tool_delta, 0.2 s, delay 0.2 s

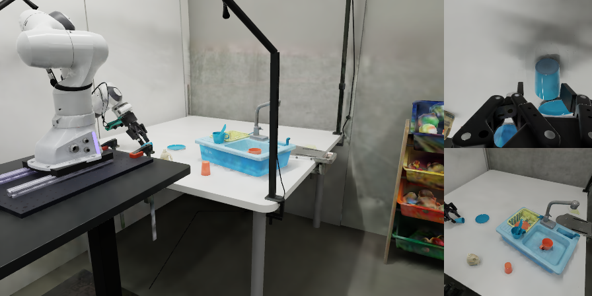R -401 425 1587, 55 82 -15, 25 0 97, 54. Camera 468, 0 28 96, 100 0 0

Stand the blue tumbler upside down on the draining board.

R503504517500481501499
